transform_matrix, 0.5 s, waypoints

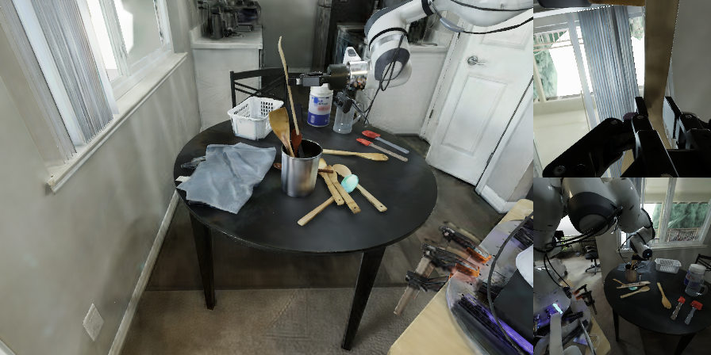R 735 34 369, 62 78 -10, -76 63 15, 21. Camera 74 645 616, 65 -51 -56, -61 -79 1
matrix: -0.177 -0.762 0.623 0.735 0.017 0.631 0.776 0.034 -0.984 0.147 -0.099 0.369; gripper: 0.021

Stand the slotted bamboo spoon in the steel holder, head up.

matrix: -0.177 -0.781 0.599 0.725 -0.003 0.609 0.793 0.047 -0.984 0.138 -0.110 0.368; gripper: 0.000
